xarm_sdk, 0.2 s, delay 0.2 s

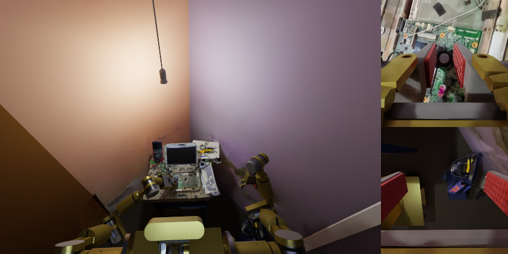R 411 -438 134, 0 -1 -100, 2 -100 1, 83. L 518 56 35, 36 -41 -83, -93 -27 -27, 20. Camera -82 -40 1237, 70 -2 -71, -4 -100 -1
right.set_servo_cartesian([411.1, -437.8, 133.7, 179.3, 0.0, 1.1])
right.set_gripper_position(850)
left.set_servo_cartesian([518.3, 56.5, 35.2, -162.1, -28.7, -82.7])
left.set_gripper_position(207)

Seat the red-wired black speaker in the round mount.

left.set_servo_cartesian([513.6, 41.6, 39.6, -166.9, -29.7, -80.9])
left.set_gripper_position(181)
